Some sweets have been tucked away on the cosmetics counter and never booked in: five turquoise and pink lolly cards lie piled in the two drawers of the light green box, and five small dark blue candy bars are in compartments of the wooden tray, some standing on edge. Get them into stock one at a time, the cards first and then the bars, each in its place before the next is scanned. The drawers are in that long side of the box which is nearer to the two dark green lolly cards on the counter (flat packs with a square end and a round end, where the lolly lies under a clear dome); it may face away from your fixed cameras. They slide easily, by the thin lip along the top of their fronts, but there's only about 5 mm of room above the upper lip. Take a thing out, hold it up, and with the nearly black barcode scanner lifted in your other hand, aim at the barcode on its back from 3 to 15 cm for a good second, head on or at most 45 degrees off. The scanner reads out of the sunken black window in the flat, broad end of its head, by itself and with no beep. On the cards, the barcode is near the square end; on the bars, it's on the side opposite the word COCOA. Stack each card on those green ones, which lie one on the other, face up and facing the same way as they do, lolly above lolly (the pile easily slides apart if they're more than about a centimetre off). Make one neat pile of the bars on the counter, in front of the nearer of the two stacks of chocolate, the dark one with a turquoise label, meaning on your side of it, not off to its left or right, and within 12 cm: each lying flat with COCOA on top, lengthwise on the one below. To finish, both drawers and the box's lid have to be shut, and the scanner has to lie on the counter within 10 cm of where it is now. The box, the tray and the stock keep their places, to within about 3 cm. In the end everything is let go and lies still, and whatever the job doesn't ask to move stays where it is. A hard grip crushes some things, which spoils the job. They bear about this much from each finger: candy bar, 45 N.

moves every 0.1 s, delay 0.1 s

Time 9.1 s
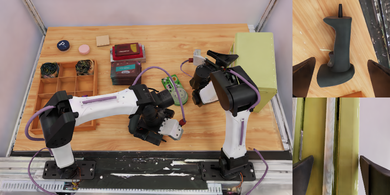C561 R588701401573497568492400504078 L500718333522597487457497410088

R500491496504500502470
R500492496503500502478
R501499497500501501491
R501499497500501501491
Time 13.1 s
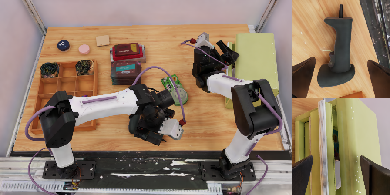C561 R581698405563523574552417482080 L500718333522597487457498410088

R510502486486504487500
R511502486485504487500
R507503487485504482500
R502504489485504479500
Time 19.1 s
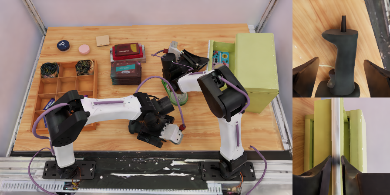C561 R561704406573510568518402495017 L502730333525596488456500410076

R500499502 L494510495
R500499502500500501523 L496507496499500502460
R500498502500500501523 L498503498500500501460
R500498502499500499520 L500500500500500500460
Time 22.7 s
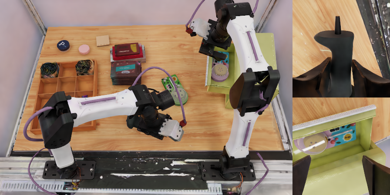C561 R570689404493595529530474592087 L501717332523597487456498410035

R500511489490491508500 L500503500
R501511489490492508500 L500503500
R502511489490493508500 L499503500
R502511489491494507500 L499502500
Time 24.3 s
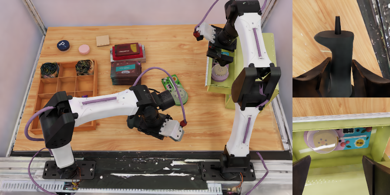C561 R572693401480597515521489597087 L501718332522597487456498410035

hold
hold
hold
R501498500
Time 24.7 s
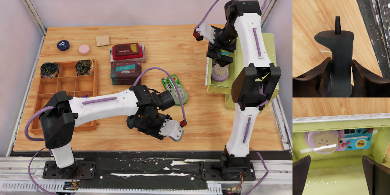C561 R572694400480597514521491597087 L501718332522597487456498410035

R501497501
R501497501
R501497501
R501497488497501499500
R502498475493501500500
R502498476493501500500
R502495481496501499500
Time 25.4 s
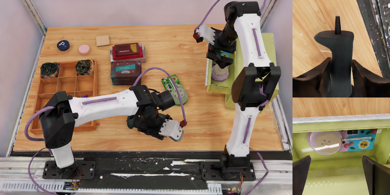C561 R572695397480598509521495598087 L501718332522597487456498410035

R501492490
R500493493
R500494495
R501495495
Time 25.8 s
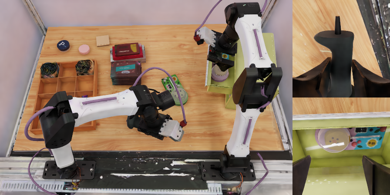C561 R572694395480598508521496598087 L501718332522597487456498410035

R501507496499501500500
R500518497498501500500
R500520499
R500522506
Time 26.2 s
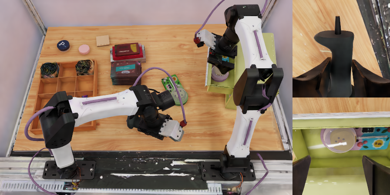C561 R572698391480598503522501598087 L501718332522597487456498410035

R501519510502501499500
R501518510
R501515510502500499500
R501510510
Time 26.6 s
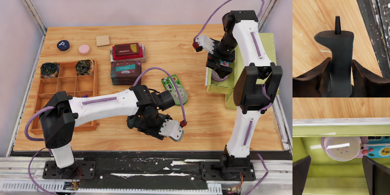C561 R572703391480598502522502598087 L501718332522597487456498410035

R501509509
R501511508
R501514507
R501514507
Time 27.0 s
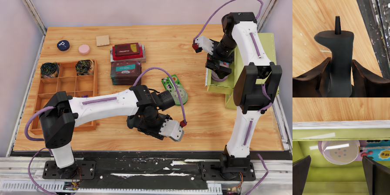C561 R572705392480598502522502598087 L501718332522597487456498410035

R501512507
R501508508
R501505507
R501502508
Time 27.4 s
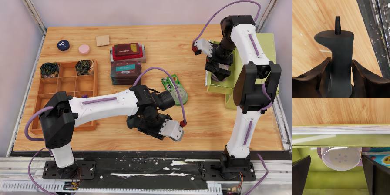C561 R572707392480598502522502598087 L501718332522597487456498410035

R501502507
R501502506
R501502506
R501502505
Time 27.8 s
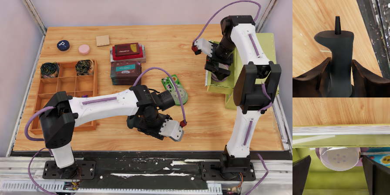C561 R572707393480598503522501598087 L501718332522597487456498410035

R501502504
R501502502
R500502501
hold
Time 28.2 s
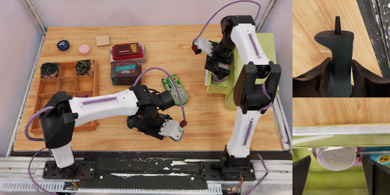C561 R572707394481598505522499598087 L501718332522597487456498410035

hold
R500502499
R500502499
hold
R500502499
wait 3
R500503500 L501500502503504497490
R500503500 L501500504506508493490
R500503500 L503499507510512489490
R500503500 L508493511514516484490
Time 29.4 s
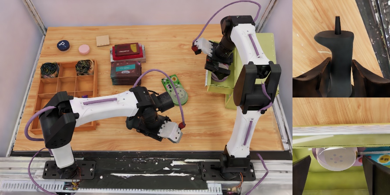C561 R572708394481598504522500598087 L498722331520597486452498412035

R500502501 L514486515517518479490
L518485518518519478490
L519486520519520478490
L521487521519520478490
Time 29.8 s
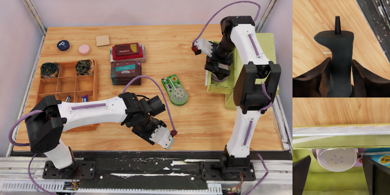C561 R572708393481598504522500598087 L498721332532595493439515422035

R500501501500500501463 L521487525519520478490
R500501501500500501463 L521485527518519477490
R503498500500500501473 L523483529518520476490
R507496499500500501485 L524482527518521475490
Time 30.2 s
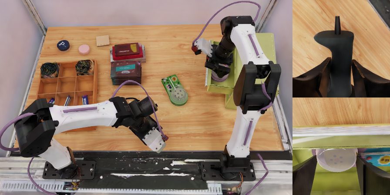C561 R572708394481598504522500598065 L498723337542591499430532436035

R506482499501500501485 L526481527518522475490
R505468499502500501485 L527480527518523474490
R502456499504500501490 L529479528518524473490
R499451496504499501490 L529479528519524473490
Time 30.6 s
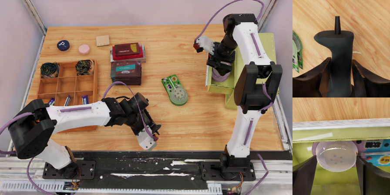C561 R574702396481598509523495597065 L499725344554584500426547452035

R493455491504499501490 L529478526519524474490
R488457488506498502490 L529478524519523475490
R475470480504496505490 L526480517515518480490
R465476472502493509490 L523483511511513484490
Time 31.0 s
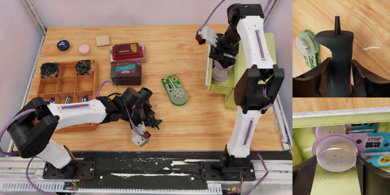C561 R573694396481597512523492597065 L502724350566575500429563470035

R454480466502491512490 L520483505507510488490
R462483472501493512490 L517484504505507489490
R462485475500493512490 L515486504504506491490
R460485478499493513490 L514487505504504491490
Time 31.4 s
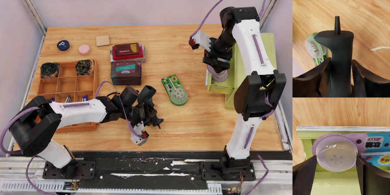C561 R563691388473596510515494599065 L504723350570572498430567476035

R453487473497491514490 L512488505504503493490
R459486474497492513490 L509489505503502494490
R459485471497492513490 L506492504502501496490
R460485469496493513490 L503495503
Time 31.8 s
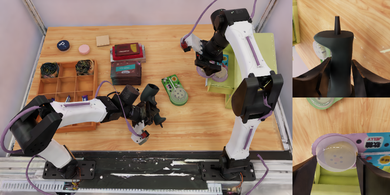C561 R552691385464593505507498600065 L506720351574568498433572480035

R455487465495492514490 L502497502
R460487470496493513490 L501499501
R460487469496493514490
R460487470496493514490
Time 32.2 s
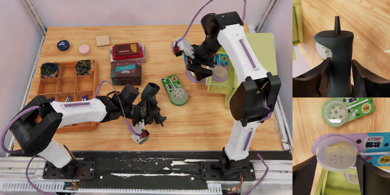C561 R542691378457590497499503600065 L507720351574567498434573480035

R458487468495492514490
R460485472496493514490
R466485476497494513490
R472485479498496512490
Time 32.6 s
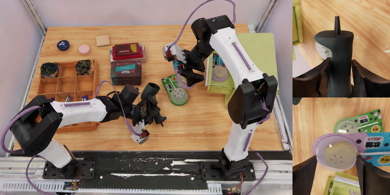C561 R532692372450586488491508599065 L507720351574567498434573480035

R475485481499496511490
R477485482499497510490
R479485485499497510490
R482485486499498509490
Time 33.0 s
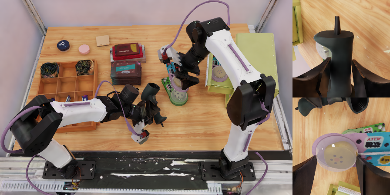C561 R527691369447583484487510599065 L507720351574567498434573480035

R483486487500498509490
R484486486500498508490
R484486486499498508490
R485485488500498508490
